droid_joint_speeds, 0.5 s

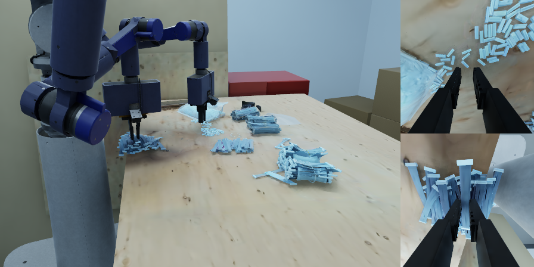R joints -101 106 39 -103 -19 109 136, 167 -7 43, -1 0 -100, -100 3 1, 9. L joints 51 96 -28 -75 -31 98 -22, 416 101 31, 1 -1 -100, -65 -76 0, 15. Camera -4 -915 365, 36 87 -33, 93 -38 0

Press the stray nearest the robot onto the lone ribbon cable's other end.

[0.00, 0.01, 0.00, 0.01, 0.00, 0.00, 0.00, 0.96, 0.02, -0.03, 0.00, -0.03, 0.00, 0.00, 0.01, 0.83]
